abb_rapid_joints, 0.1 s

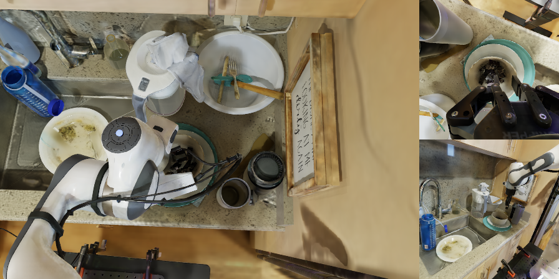R joints 5 -14 -24 -141 -16 130 -32, 430 -176 366, 0 -13 -99, -39 91 -12, 29. Camera 269 -287 1276, 27 1 -96, 6 -100 1
MoveAbsJ [4.5,-14.4,-23.5,-140.6,-16.0,129.6,-31.9], vmax, fine, tool0;
g_MoveTo 29.3;

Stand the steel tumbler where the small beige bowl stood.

MoveAbsJ [4.1,-13.6,-27.7,-135.7,-12.0,124.1,-42.8], vmax, fine, tool0;
g_MoveTo 29.6;
